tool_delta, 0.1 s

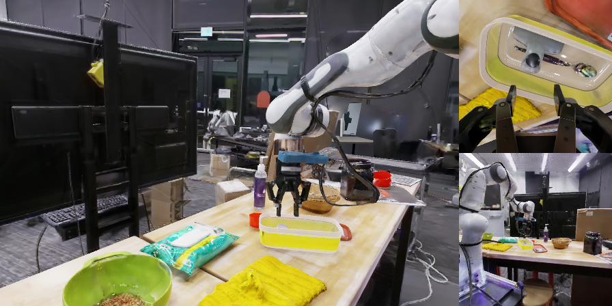R 184 322 801, 0 96 -26, 98 5 20, 49. Camera 420, 1 18 98, 100 -3 0

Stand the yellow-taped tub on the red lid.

R489506501491506471495
